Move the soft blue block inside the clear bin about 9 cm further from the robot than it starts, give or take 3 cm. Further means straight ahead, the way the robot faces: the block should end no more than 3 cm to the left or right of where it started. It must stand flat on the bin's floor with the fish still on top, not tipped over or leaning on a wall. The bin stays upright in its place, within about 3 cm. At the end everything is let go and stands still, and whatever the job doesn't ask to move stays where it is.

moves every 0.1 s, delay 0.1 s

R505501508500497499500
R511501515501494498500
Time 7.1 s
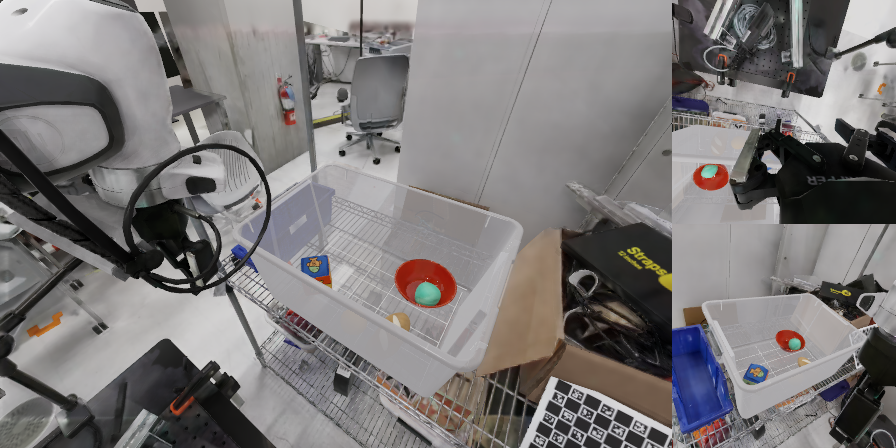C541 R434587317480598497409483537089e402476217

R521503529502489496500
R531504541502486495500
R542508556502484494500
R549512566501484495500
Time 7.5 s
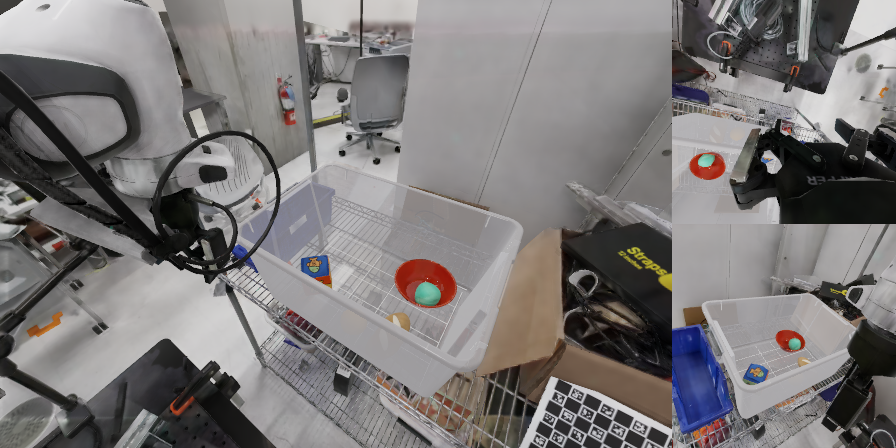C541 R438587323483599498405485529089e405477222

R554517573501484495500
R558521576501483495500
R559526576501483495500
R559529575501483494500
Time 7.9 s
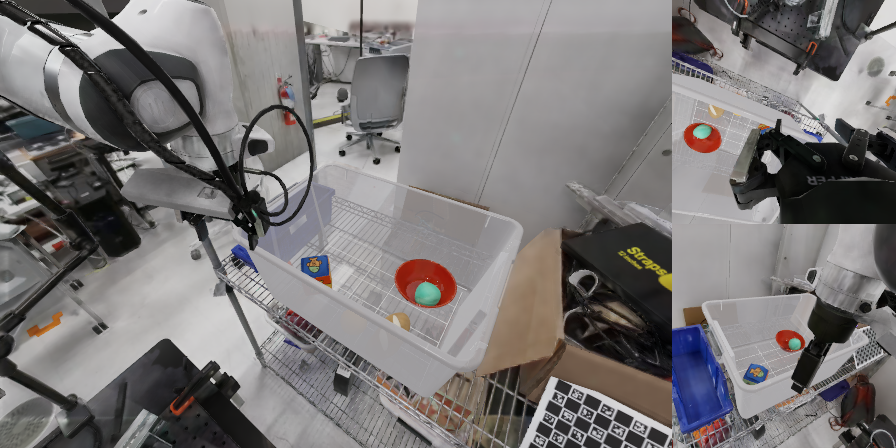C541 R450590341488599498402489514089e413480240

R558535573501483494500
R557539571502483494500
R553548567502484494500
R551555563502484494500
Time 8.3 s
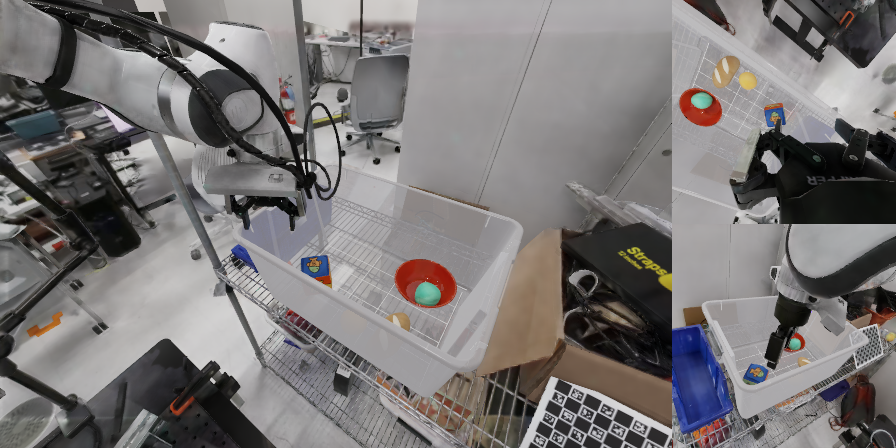C541 R464600360494600498400494498089e423489259

R543562553502485495500
R537566545502486495500
R529562533501490496500
R522555524501493497500
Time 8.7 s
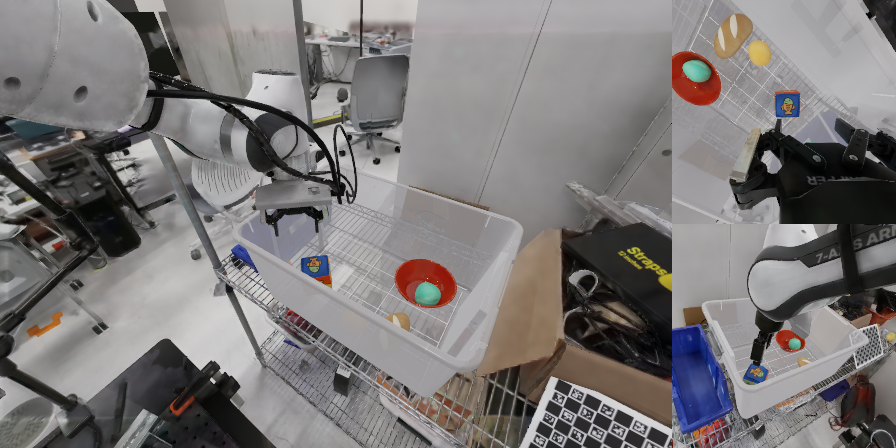C541 R473618373498600499401497485089e430502273

R516540517501496498500
R513528512501497498500
R512514509501497498500
R511505507501498498500
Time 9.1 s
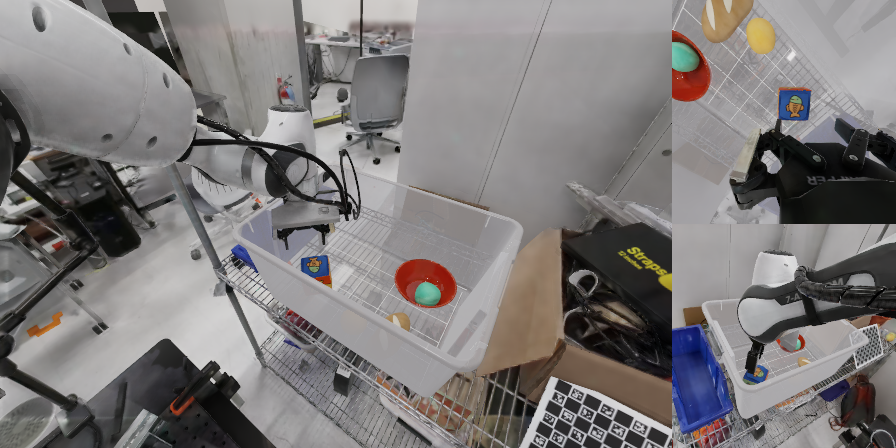C541 R475631377498600499402498482089e433510280

R510500505501498498500
R509499504501498498500
R509499503
R508500502
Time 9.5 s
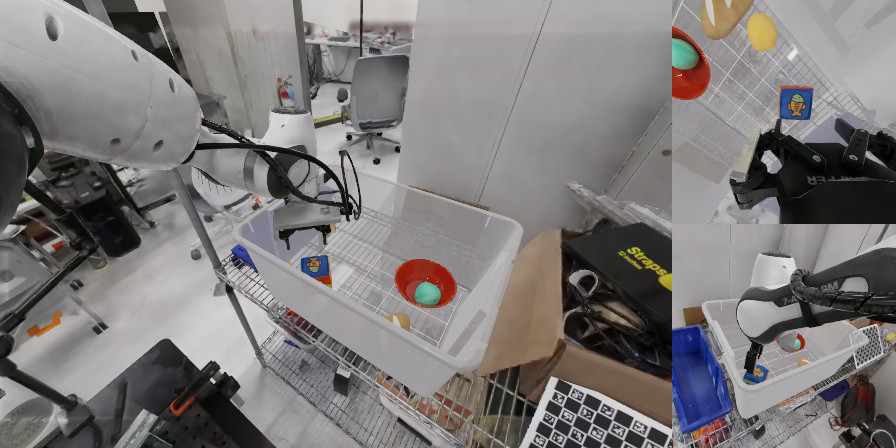C541 R476632378499600499402498482089e434512280

R507501502
R505501502
R503502501
R501501501
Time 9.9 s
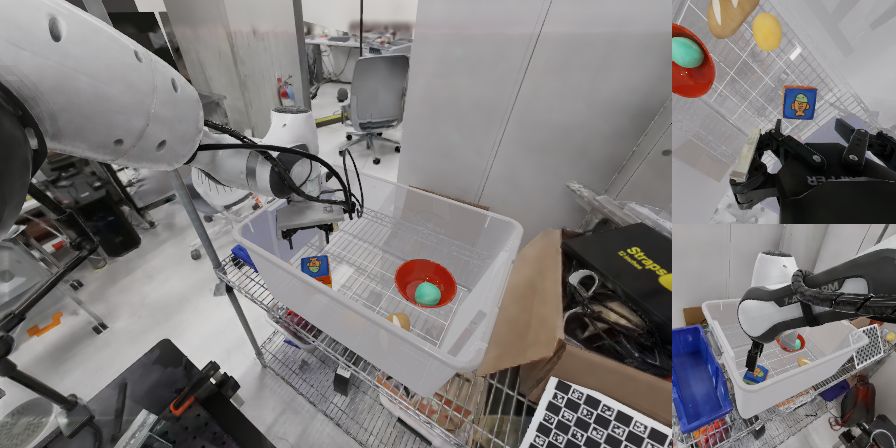C541 R478631378500600500402500481089e434512281

hold
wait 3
R501507500500502500500
R502514500501504500500
R504524501501507500500
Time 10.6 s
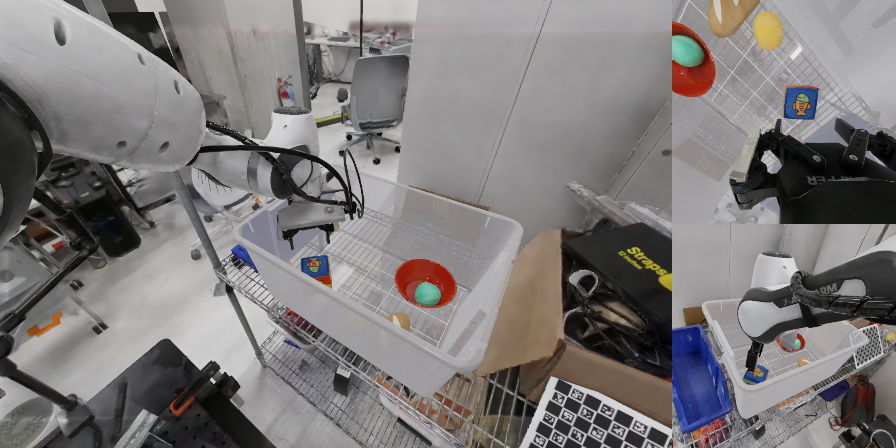C541 R478632378500600500402500480089e434513281

R506533501502509501500
R504538501501508501500
R503539502501507501500
R501528503501506501500
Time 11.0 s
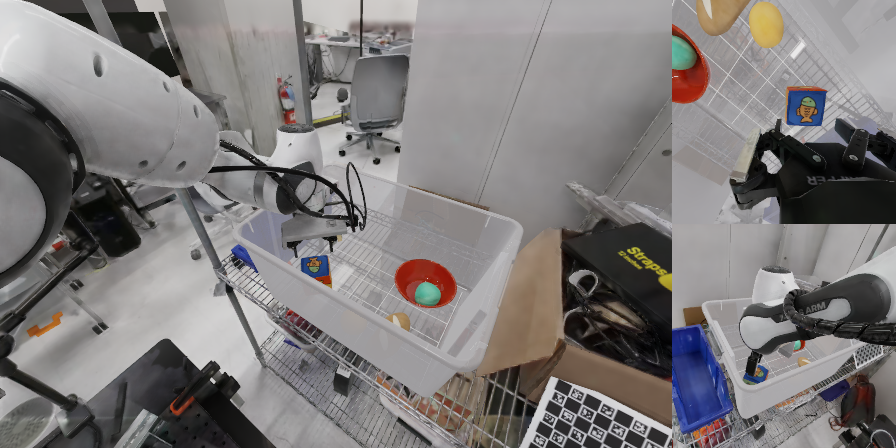C541 R480641378501600501401501484089e436517283

R499524504501505501500
R499519504501504501500
R499517503501504501500
R499513503501504501500
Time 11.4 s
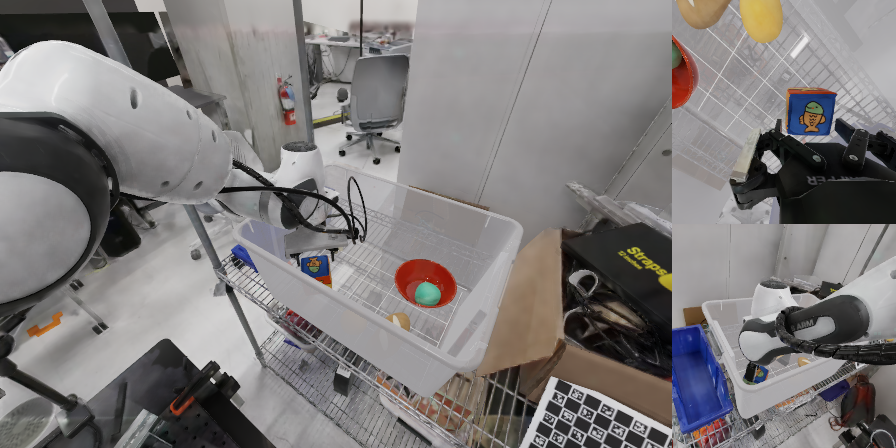C541 R480649378501600501401501484089e437521285

R498512502501504501500
R498511502500504501500
R498510502500504501500
R499510502500504501500
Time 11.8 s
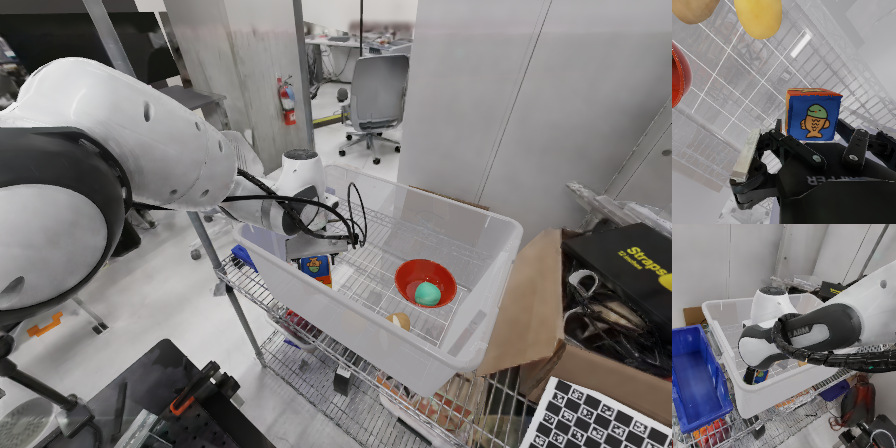C541 R480652378501600501401501484089e437523286

R499508502501504501500
R499508502501504501500
R498508502501504501500
R498506502500504501460
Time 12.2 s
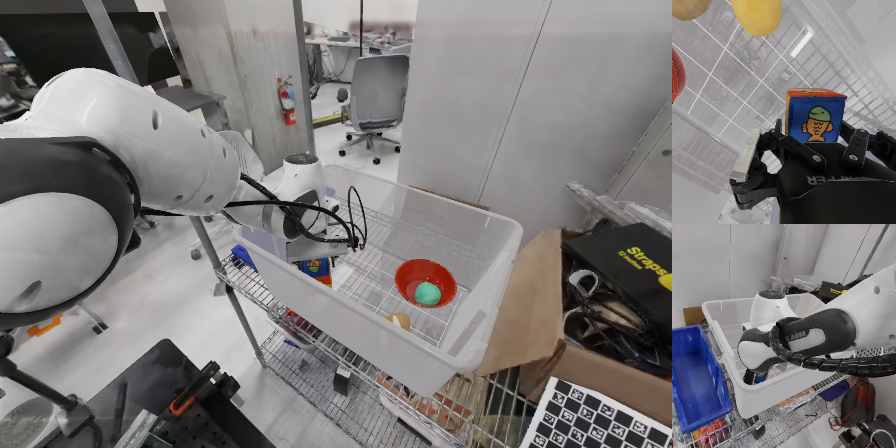C541 R480655378501600501401501484089e438525287

R499504502500504501460
R499502502501504501460
R498501501500504501460
R497503500500504501460
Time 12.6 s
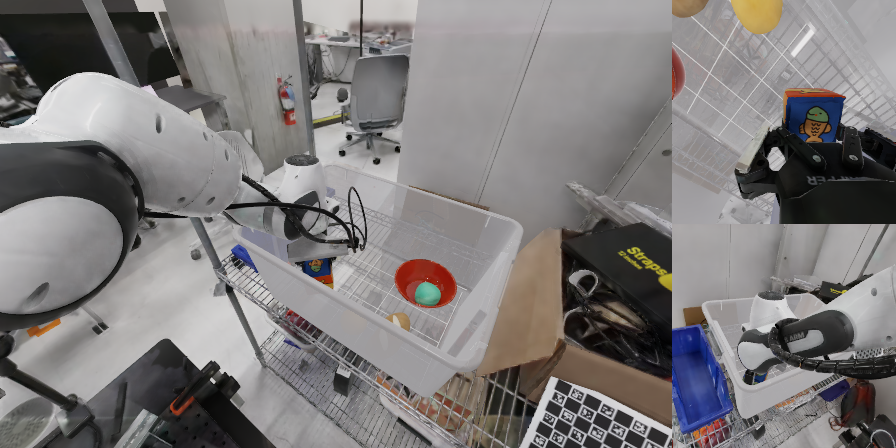C541 R481656379501600502401501484072e438526287

R497503500500504501460
R497503500500504501460
R498503500500503501490
R498502499
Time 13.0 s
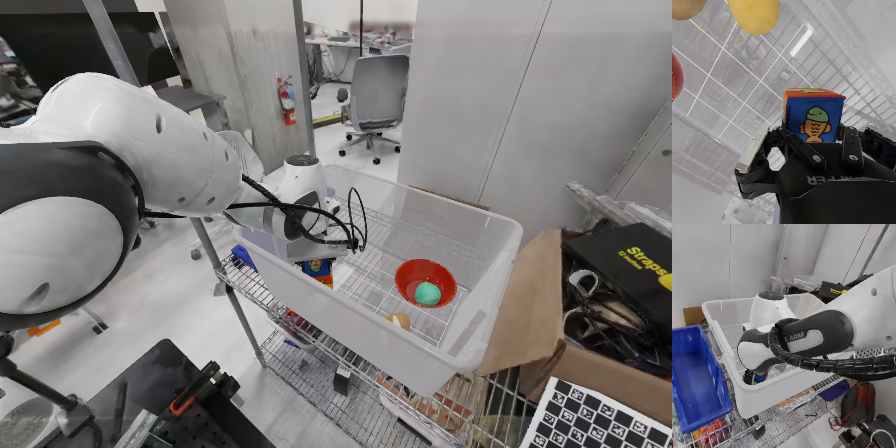C541 R481656379500600502401501487072e438526287

R498502499
R498501499
R498501499
hold
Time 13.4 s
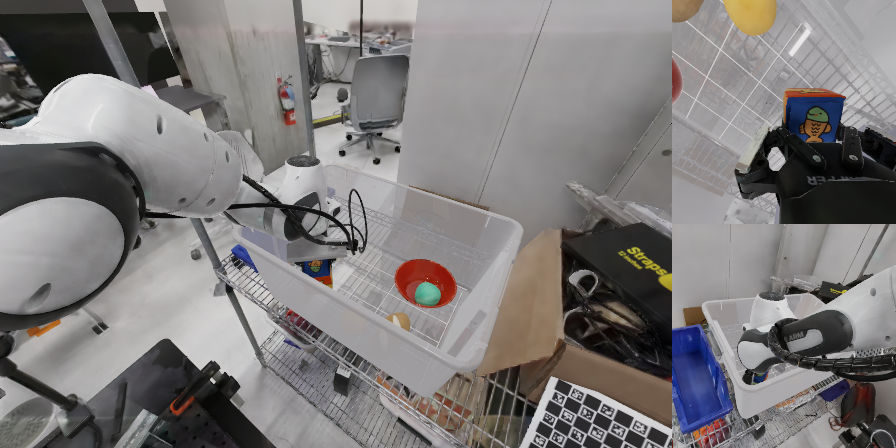C541 R480656379500600502401500488072e438526287

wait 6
R501494500
R501487501
R506480508
R511472514
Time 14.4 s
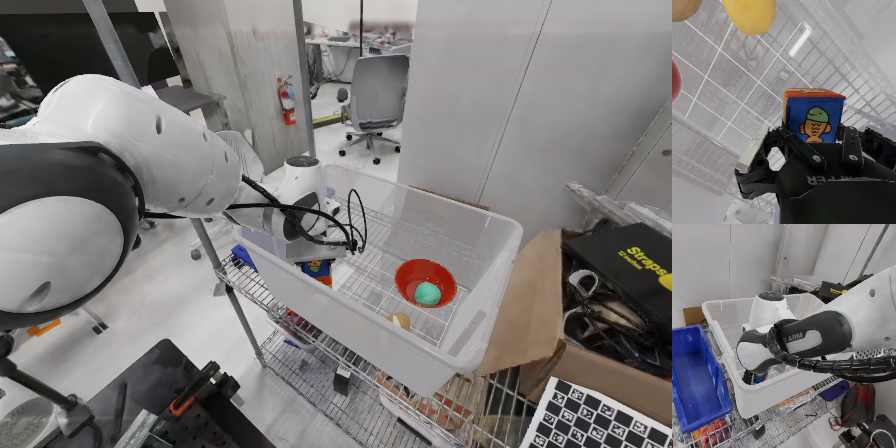C541 R480656379500600502401500488072e438526287

R520473525
R526477532
R525485530
R526496530
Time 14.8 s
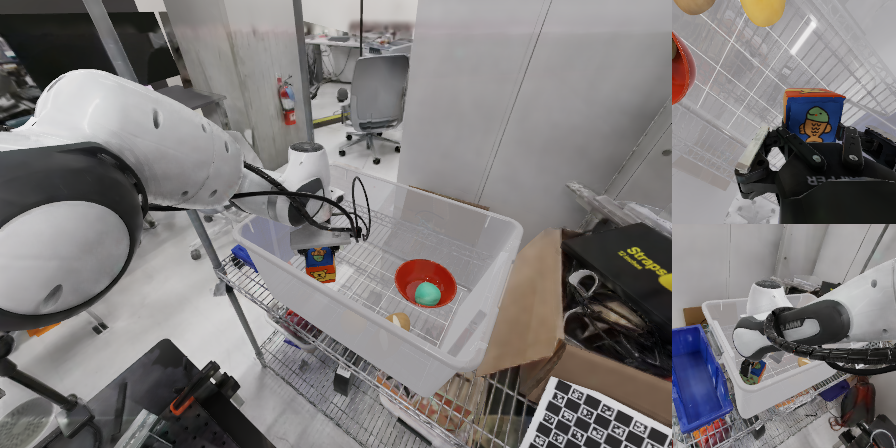C541 R484650385500600502401501488072e438529288

R524502527
R524504525
R521502521
R519502516
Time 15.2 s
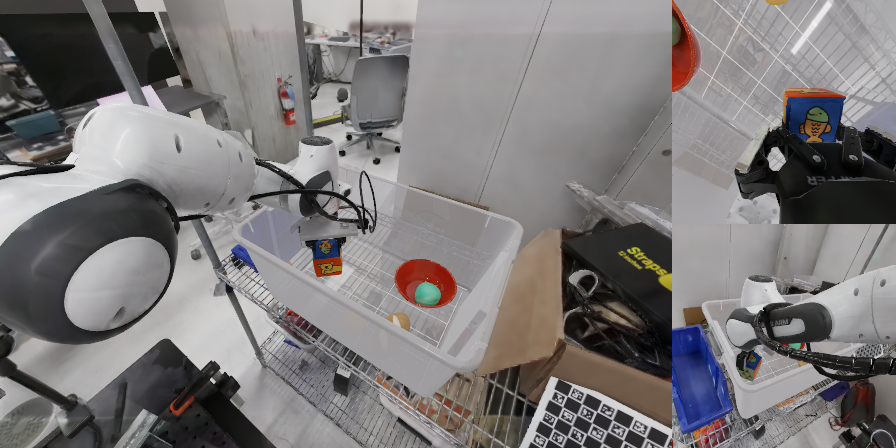C541 R488652391500600502401501489072e439538291

R516502512
R514502509
R513502507
R512501505
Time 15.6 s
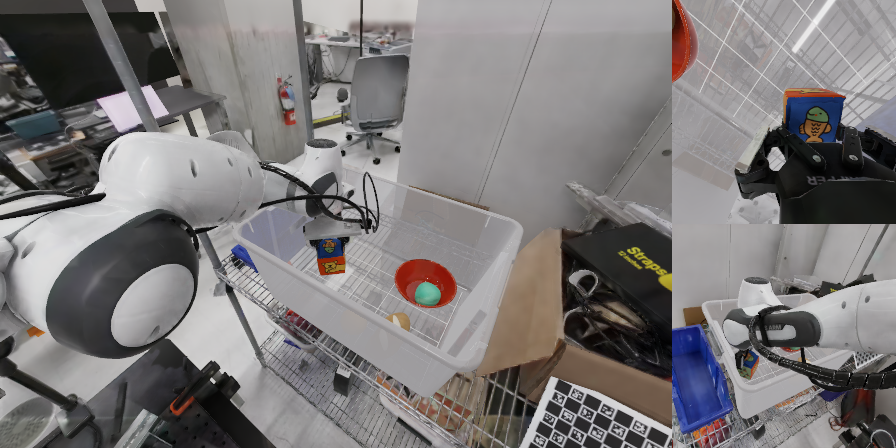C541 R490655395500600502401501489072e440547292

R511500504
R510501502
R510502500
R509501499
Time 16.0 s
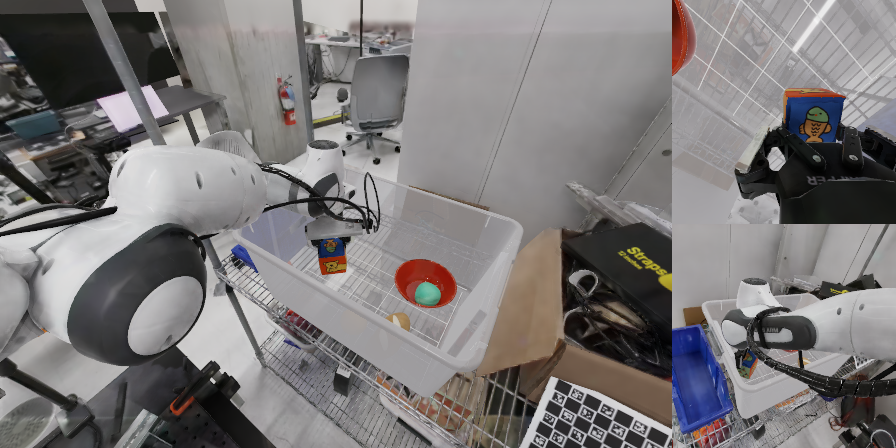C541 R491656396501600502401501489072e441551293

R509500498
R508500498
R508500497
R508500497
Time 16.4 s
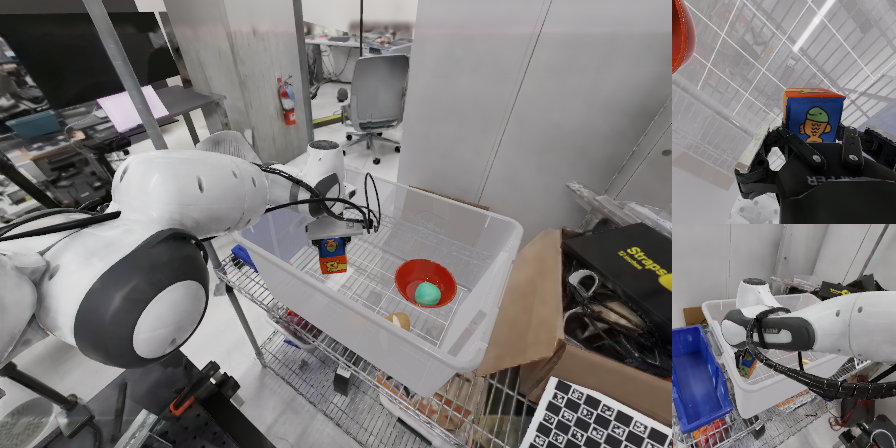C541 R491656397501600502401501489072e441553293

R506500497
R504500498
hold
R498500500
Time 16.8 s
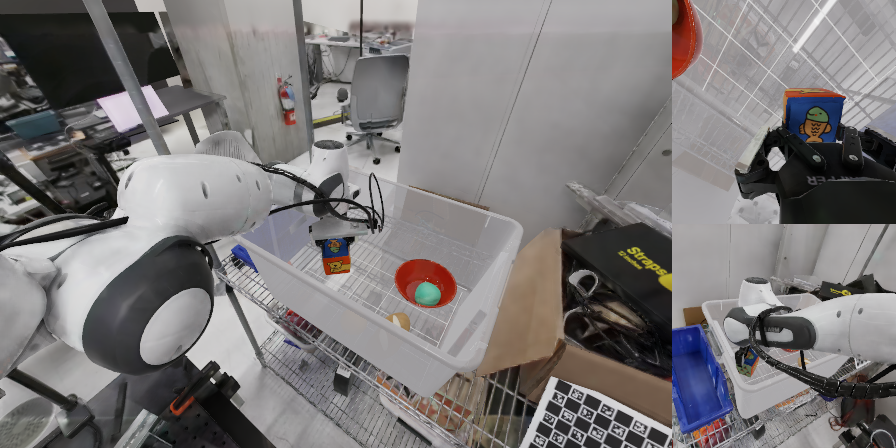C541 R494656396500600502401501488072e442554292

R497500500
R497499500
R497499500
R497499500500500501517
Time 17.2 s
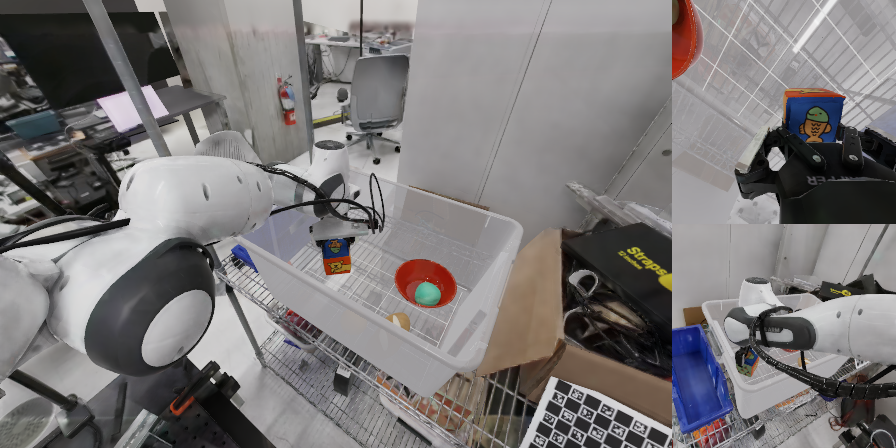C541 R494656396500600501401501488072e442555292

R497499500500500501517
R497499500500500501517
R498498501500500500511
R500496501
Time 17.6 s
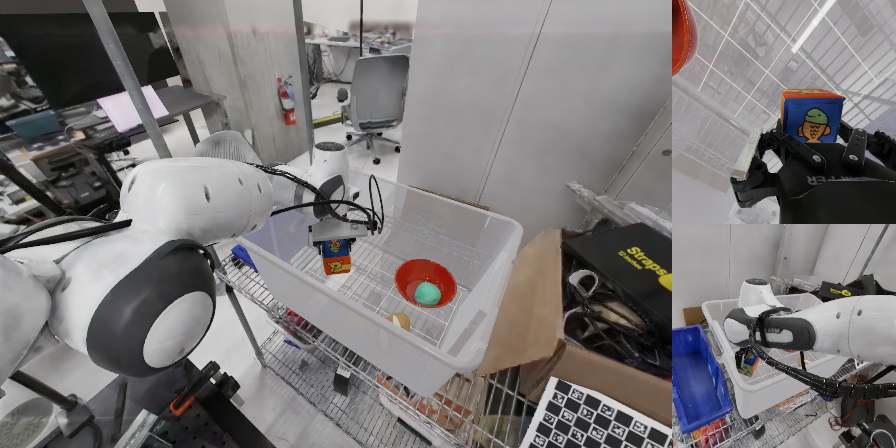C541 R493657396499600501401499488086e442555292

R502495501
R502495501
R502495501
R502495501
R502496500
R501497499
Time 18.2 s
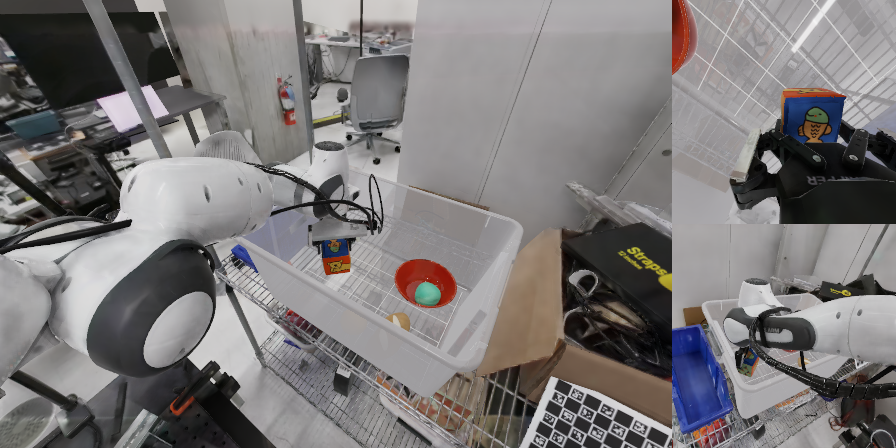C541 R493657396499600502401499488089e442555292

R501498499
R500492498
R500485498
R500469497
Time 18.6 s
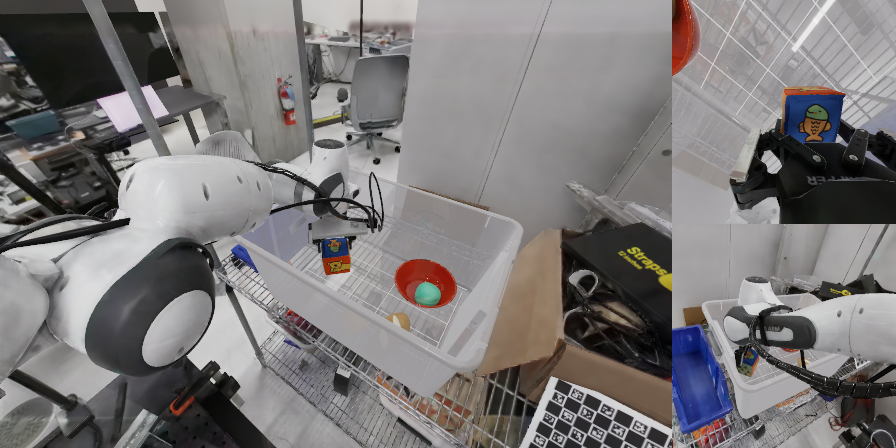C541 R493655397500600502401500488089e442554292

R499457496
R498445494
R497438492
R497443491
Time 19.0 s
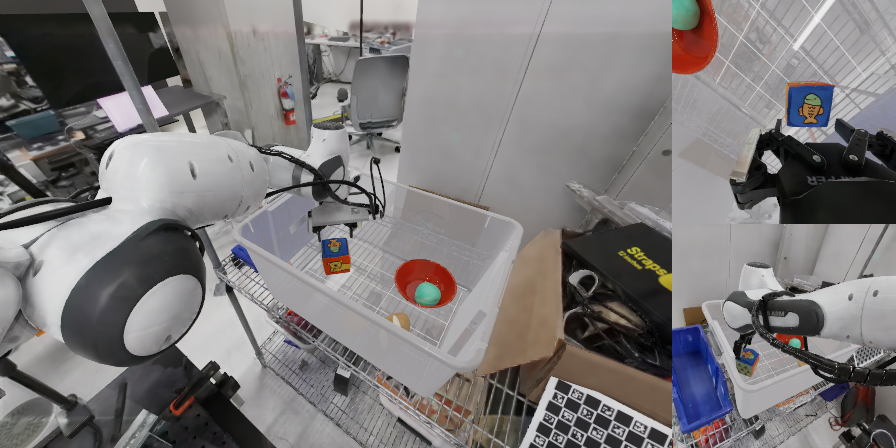C541 R494643399500600504401501488089e441547292

R496452490
R496472490
R496489491
R497501492
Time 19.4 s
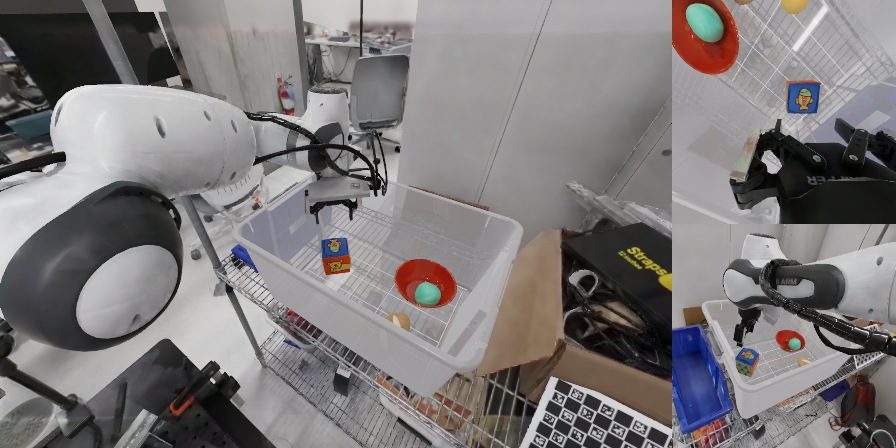C541 R494628398500600503401501488089e441538290

R498506493
R498505494
R499503495
R500501497
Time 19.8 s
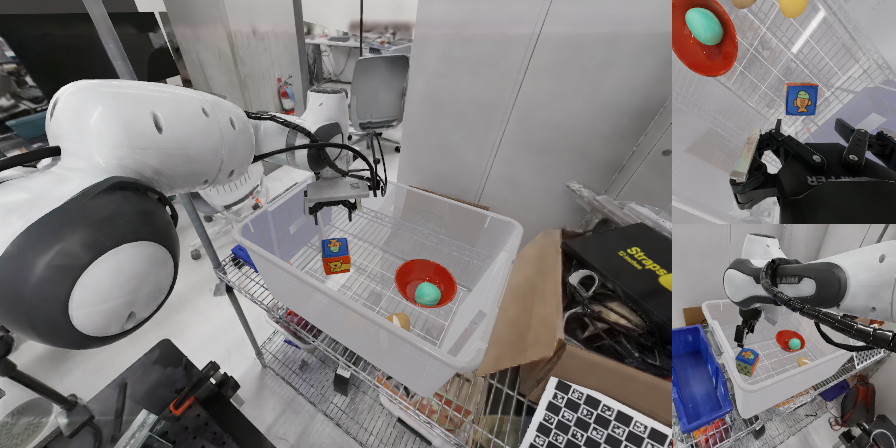C541 R493629397500600502401500488089e441537290

R500499498
hold
hold
hold
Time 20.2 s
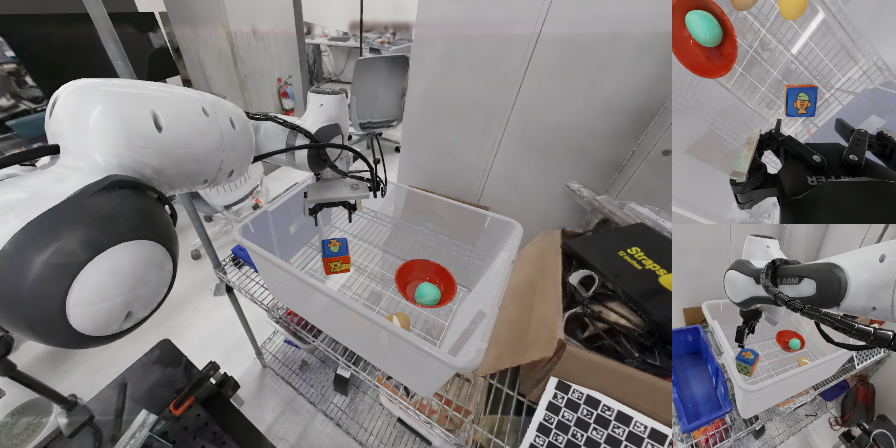C541 R493629396499600501401500488089e441537290

hold
hold
hold
hold
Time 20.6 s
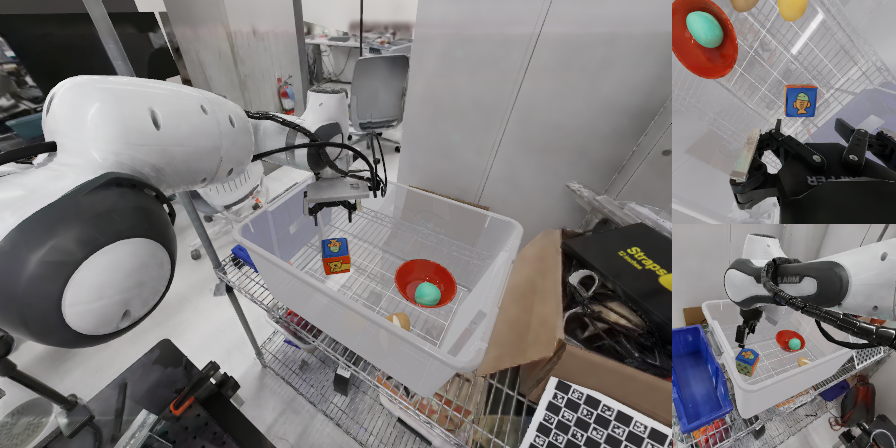C541 R493629396499600501401500488089e440536290

hold
hold
hold
hold
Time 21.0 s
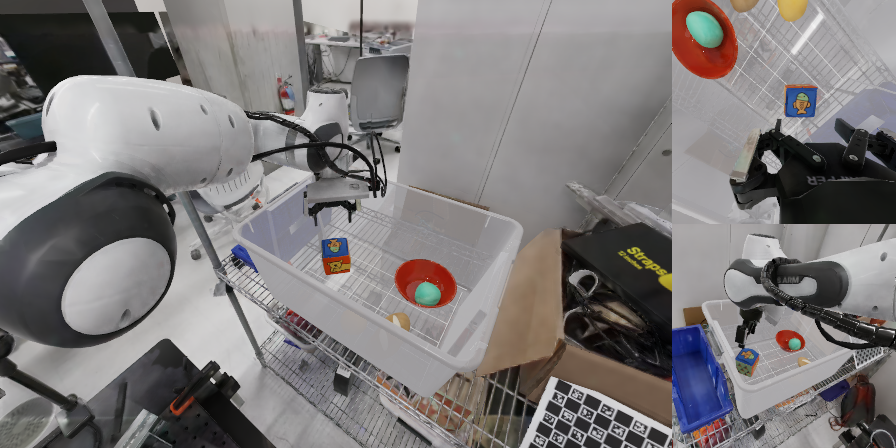C541 R493629396500600501401500488089e440536290

hold
hold
hold
hold
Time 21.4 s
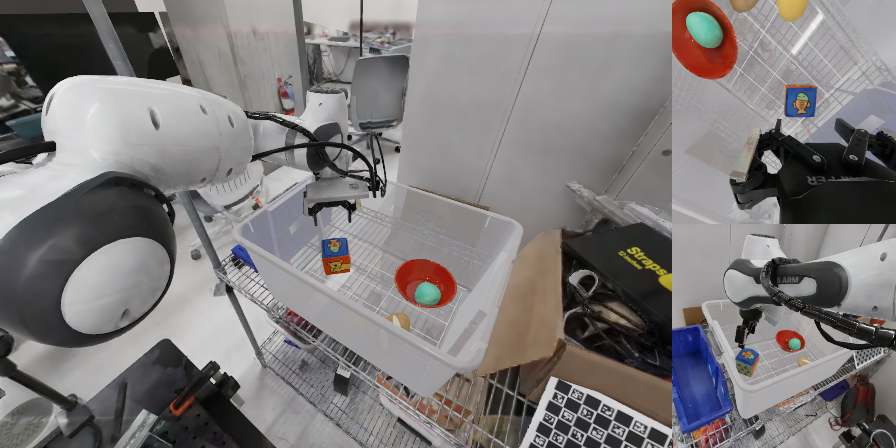C541 R493629396500600501401500488089e440536290

hold
hold
hold
hold
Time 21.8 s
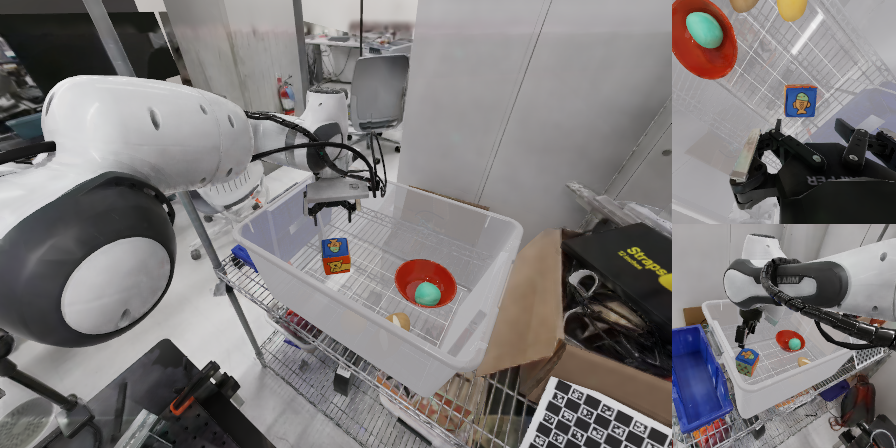C541 R493629396500600501401500488089e440536290

done
